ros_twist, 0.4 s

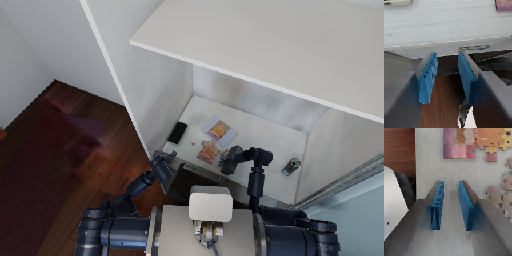R 443 -96 41, 16 43 -89, 92 -39 -2, 16. L 446 170 68, 42 -22 -88, -44 -90 1, 22. Camera -83 37 1326, 51 3 -86, 5 -100 -1

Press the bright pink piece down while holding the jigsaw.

right_twist: {linear: {x: -0.004, y: 0.005, z: -0.023}, angular: {x: 0.01, y: -0.02, z: 0.02}}
right_gripper: {position: 0.015}
left_twist: {linear: {x: 0.000, y: 0.000, z: 0.000}, angular: {x: 0.00, y: 0.00, z: 0.00}}
left_gripper: {position: 0.021}
